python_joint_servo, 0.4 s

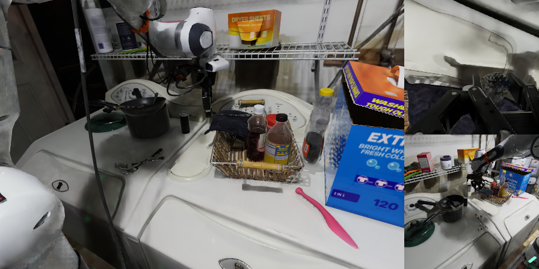R joints 1 17 -2 -107 0 125 67, 628 -11 115, 0 0 -100, 92 40 0, 36. Camera -17 -358 452, 74 44 -51, 47 -88 -7
arm.servo_j([0.017, 0.300, -0.036, -1.860, -0.004, 2.175, 1.165])
arm.gripper.move(0.036)

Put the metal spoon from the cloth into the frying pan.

arm.servo_j([0.047, 0.225, -0.031, -1.792, -0.008, 2.030, 1.200])
arm.gripper.move(0.000)
